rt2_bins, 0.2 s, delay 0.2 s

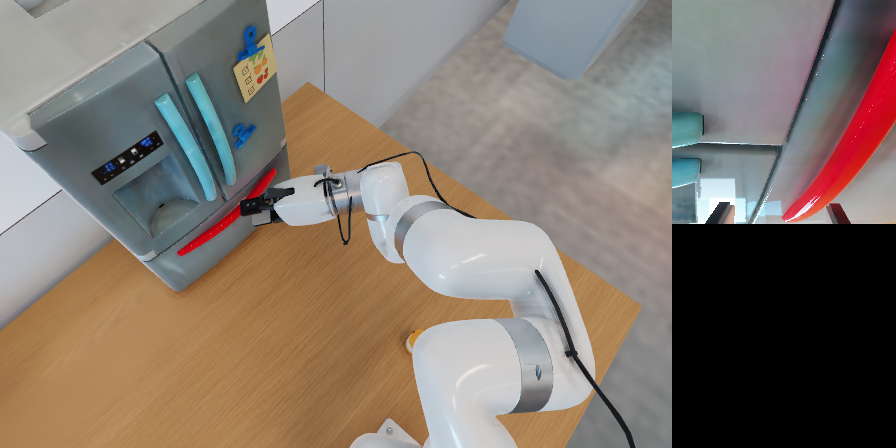R 529 -182 214, 64 73 -25, -12 -22 -97, 46. Camera 158 -2 952, 29 -33 -90, -74 -68 1

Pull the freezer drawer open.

0 129 123 118 137 120 119 122
